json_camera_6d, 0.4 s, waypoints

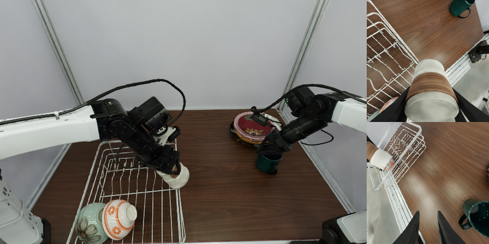R 253 91 616, -63 55 55, 56 -18 81, 31. L -44 137 558, 44 62 64, 78 8 -62, 64. Camera 657, -1 -77 -63
{"right": {"position": [0.253, 0.091, 0.616], "rotation": [-0.544, -0.817, 0.192, 0.557, -0.179, 0.811], "gripper": 0.031}, "left": {"position": [-0.044, 0.137, 0.558], "rotation": [0.435, -0.778, 0.454, 0.783, 0.078, -0.617], "gripper": 0.064}}

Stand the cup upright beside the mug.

{"right": {"position": [0.209, 0.069, 0.573], "rotation": [-0.312, -0.938, 0.148, 0.411, 0.008, 0.911], "gripper": 0.032}, "left": {"position": [0.019, 0.081, 0.560], "rotation": [0.373, -0.893, 0.252, 0.557, -0.002, -0.831], "gripper": 0.023}}
